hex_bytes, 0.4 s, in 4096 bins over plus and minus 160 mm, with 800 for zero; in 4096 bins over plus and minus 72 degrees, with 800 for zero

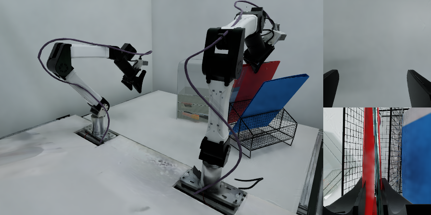R 392 177 891, 57 65 51, 42 31 -85, 12. L -141 334 1128, 45 76 47, 72 -1 -69, 68. Camera 516, 0 37 93, 100 0 0

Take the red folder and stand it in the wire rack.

7988038687F97FE7F9FFF8008008008008008003CF
